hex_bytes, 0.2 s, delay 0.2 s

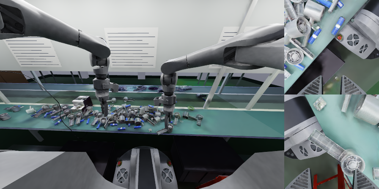R 191 465 428, 12 99 -7, 50 0 87, 70. L -252 368 429, -11 99 -9, 64 0 -77, 30. Base. Camera 580, 0 46 89, 100 0 0

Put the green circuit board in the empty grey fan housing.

8008008008008008006B2800800800800800800C0B87F7F9800
